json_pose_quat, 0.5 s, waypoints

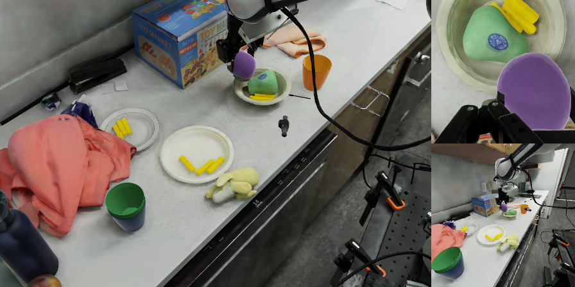R 652 -174 87, -1 0 -100, 40 92 0, 63. Camera 247 611 802, 34 -55 -77, -86 -52 -1
{"arm": {"position": [0.652, -0.174, 0.087], "rotation": [0.003, -0.206, -0.979, 0.001], "gripper": 0.063}}

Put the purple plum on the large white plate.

{"arm": {"position": [0.629, 0.041, 0.078], "rotation": [0.003, -0.217, -0.976, 0.000], "gripper": 0.023}}
